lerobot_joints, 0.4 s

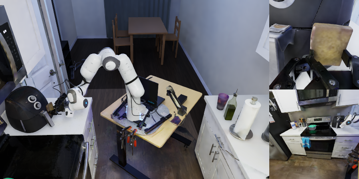R joints -33 20 -9 -126 -141 142 -19, 467 -499 97, 37 -86 -35, -92 -40 2, 60. Camera 1107 802 1160, -67 -48 -56, -58 81 0
{"j1.pos": -32.6, "j2.pos": 19.9, "j3.pos": -8.7, "j4.pos": -126.0, "j5.pos": -141.4, "j6.pos": 141.8, "j7.pos": -18.8, "grip.pos": 68}

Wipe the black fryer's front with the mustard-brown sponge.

{"j1.pos": -32.7, "j2.pos": 28.5, "j3.pos": -6.3, "j4.pos": -126.3, "j5.pos": -146.4, "j6.pos": 129.1, "j7.pos": -5.4, "grip.pos": 23}
